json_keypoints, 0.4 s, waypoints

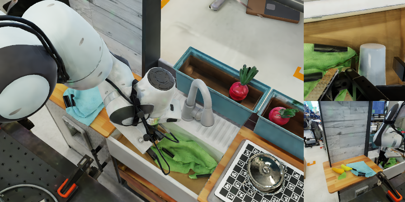R 571 -104 -63, -8 15 -99, 10 98 14, 60. Camera 235 -401 876, 42 32 -85, 60 -80 0
{"arm": {"points": [580.0, -122.3, 54.8, 566.8, -143.8, -69.2, 575.1, -64.8, -57.8]}}

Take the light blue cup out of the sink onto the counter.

{"arm": {"points": [582.9, -123.5, 44.2, 574.7, -120.2, -76.3, 577.5, -92.9, -72.6]}}
